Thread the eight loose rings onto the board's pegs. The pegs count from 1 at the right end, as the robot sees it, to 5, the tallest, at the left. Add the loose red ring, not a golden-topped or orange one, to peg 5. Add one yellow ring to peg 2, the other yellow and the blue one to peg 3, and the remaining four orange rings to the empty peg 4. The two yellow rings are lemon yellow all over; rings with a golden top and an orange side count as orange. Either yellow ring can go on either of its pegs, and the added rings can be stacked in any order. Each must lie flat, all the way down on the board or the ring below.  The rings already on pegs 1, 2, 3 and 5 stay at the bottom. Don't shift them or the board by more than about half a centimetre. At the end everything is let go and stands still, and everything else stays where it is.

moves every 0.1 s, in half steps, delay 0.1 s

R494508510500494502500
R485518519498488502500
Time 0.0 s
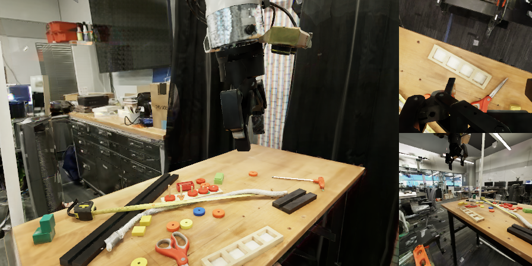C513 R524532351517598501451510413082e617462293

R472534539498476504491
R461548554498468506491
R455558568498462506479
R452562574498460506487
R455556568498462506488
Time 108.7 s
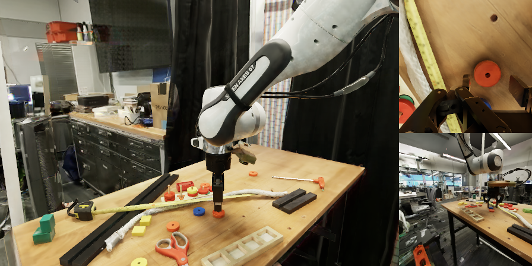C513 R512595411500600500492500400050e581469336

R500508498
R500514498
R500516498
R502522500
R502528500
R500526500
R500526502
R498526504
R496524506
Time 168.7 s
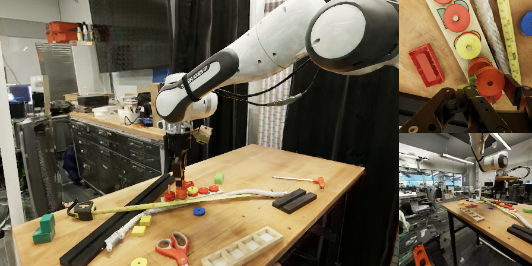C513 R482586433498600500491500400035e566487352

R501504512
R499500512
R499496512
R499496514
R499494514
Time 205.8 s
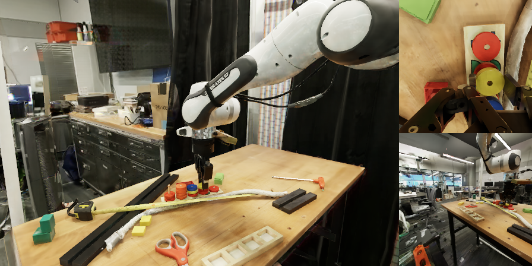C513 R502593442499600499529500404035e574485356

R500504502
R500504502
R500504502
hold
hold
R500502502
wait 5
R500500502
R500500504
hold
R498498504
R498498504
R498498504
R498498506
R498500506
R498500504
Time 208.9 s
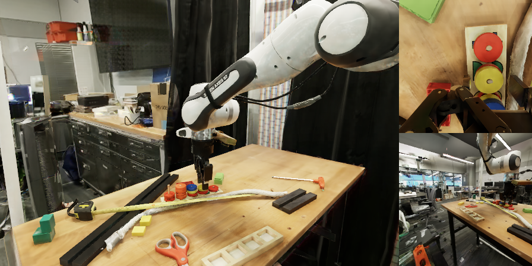C513 R501594443499600500529500404049e573486356

R500462498
R500432498
R500408496
R502396492
R504396490
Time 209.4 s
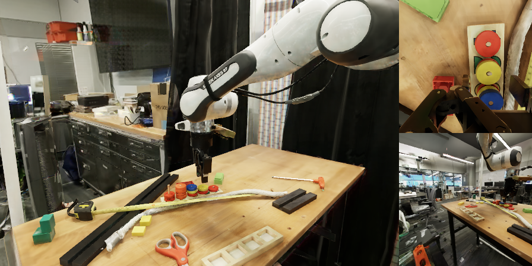C513 R501586444500600500530500404050e574485356

R504410490
R504426490
R504448490
R503462490
R503478490
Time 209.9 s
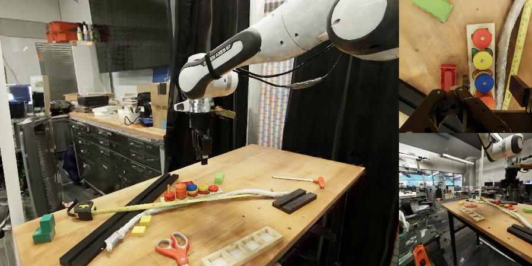C513 R501571444500600500530500404050e575481352

R503486490
R503492490
R503492490
R503492490
R503492490
R500494492
R500496492
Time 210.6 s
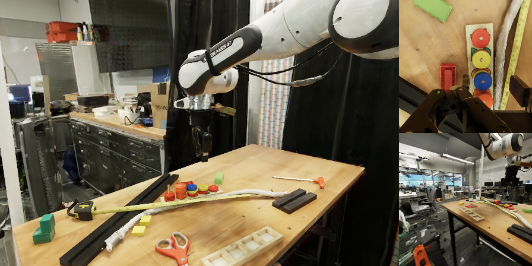C513 R501569444500600500530500404050e576481352

R500500492
R500504492
R500504494
hold
hold
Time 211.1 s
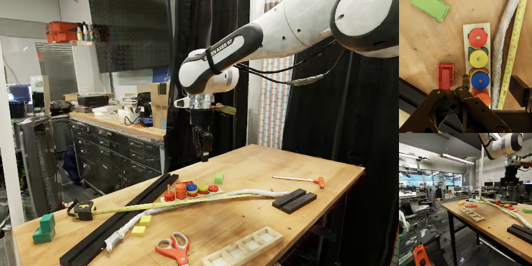C513 R501569443500600500529500404050e576480351

hold
R498500504
R498500504
R498500504
R498500504
R498500504
R498500504
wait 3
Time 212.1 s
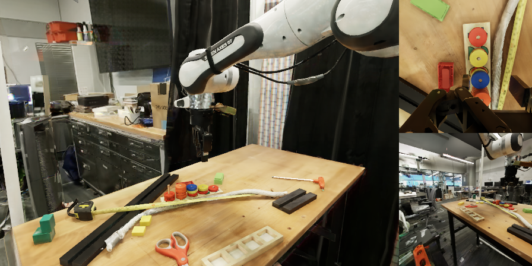C513 R501569443500600500529500404050e576480351

hold
hold
hold
hold
hold
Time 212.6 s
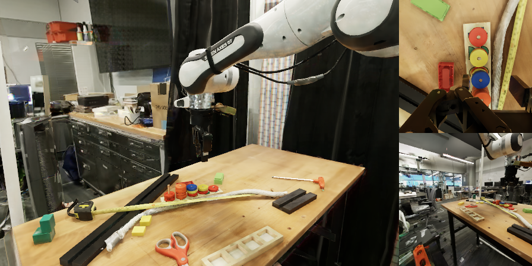C513 R501569443500600500529500404050e576480351

hold
hold
hold
hold
hold
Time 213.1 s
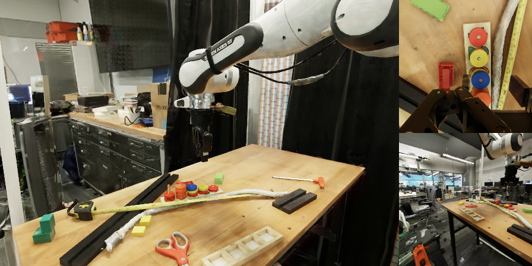C513 R501569443500600500529500404050e576480351

done
